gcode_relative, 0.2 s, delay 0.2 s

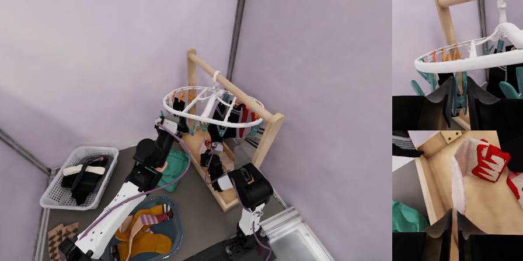R 457 -297 84, 96 -16 -23, -24 -89 -39, 4. L 410 -155 468, 70 -64 32, -61 -77 -20, 17. Camera -59 -41 916, 63 -26 -73, -38 -92 0

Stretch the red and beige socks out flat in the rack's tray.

T1 G91 G1 X-6.8 Y-3.1 Z-4.7 A6.2 B4.1 C-4.0 S0.0
T2 G91 G1 X0.0 Y0.0 Z0.0 A0.0 B0.0 C0.0 S11.7
